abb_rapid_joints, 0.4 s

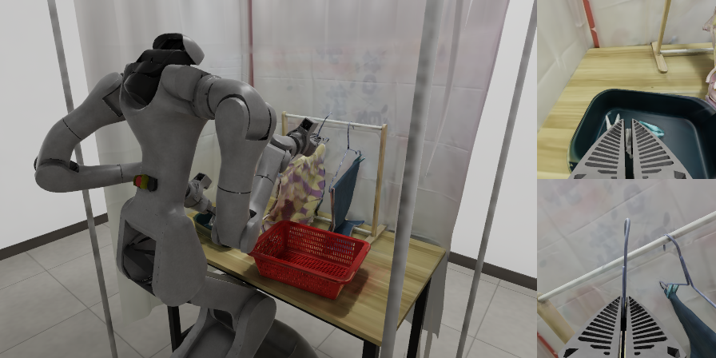R joints -81 4 -22 -134 23 -33 -24, 614 -23 389, 98 18 -10, 12 -89 -44, 5. L joints 123 24 1 -145 -32 38 35, 343 266 79, 72 12 -68, 10 -99 -7, 9. Camera -587 -772 734, 72 60 -34, 64 -77 0
T_ROB_R: MoveAbsJ [-80.8,4.4,-21.6,-133.5,23.2,-33.5,-24.3], vmax, fine, tool0;
T_ROB_R: g_MoveTo 5.1;
T_ROB_L: MoveAbsJ [123.4,24.5,1.3,-144.6,-32.5,37.8,34.6], vmax, fine, tool0;
T_ROB_L: g_MoveTo 9.5;

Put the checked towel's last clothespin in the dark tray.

T_ROB_R: g_MoveTo 0.0;
T_ROB_L: MoveAbsJ [123.5,24.7,2.1,-142.6,-31.4,35.4,33.7], vmax, fine, tool0;
T_ROB_L: g_MoveTo 2.0;
